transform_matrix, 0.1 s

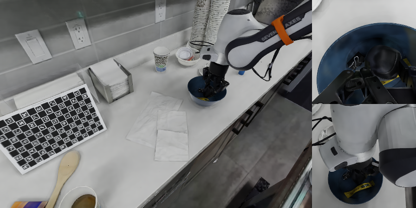R 541 40 44, 0 0 -100, -98 18 0, 45. Camera 261 606 576, 52 -43 -74, -63 -78 1
matrix: -0.179 -0.984 0.003 0.541 -0.984 0.179 0.002 0.040 -0.003 -0.002 -1.000 0.044; gripper: 0.045

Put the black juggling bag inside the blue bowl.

gripper: 0.011
